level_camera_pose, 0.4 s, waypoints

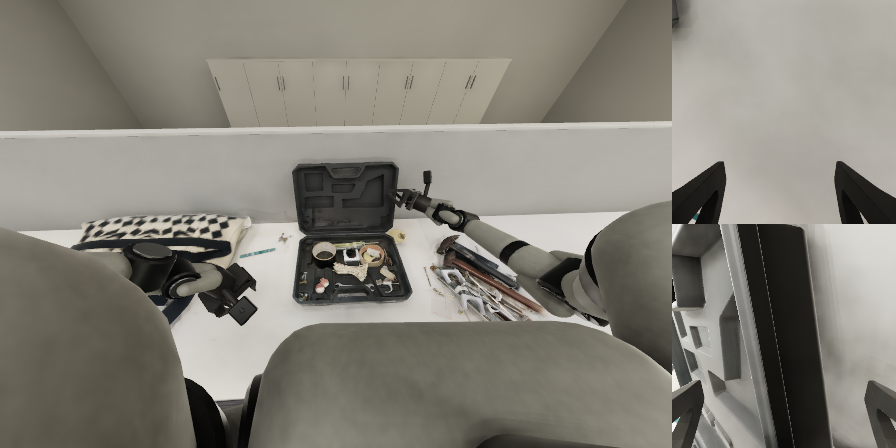R 215 415 584, -80 -1 61, 53 48 70, 89. L -247 496 215, 12 99 11, -63 16 -76, 60. Base. Camera 607, 0 71 71, 100 0 0
R554604396420499561553548570089 L438624304512599511437516424060 B500500500

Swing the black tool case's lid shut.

R548603394417501555551539576090
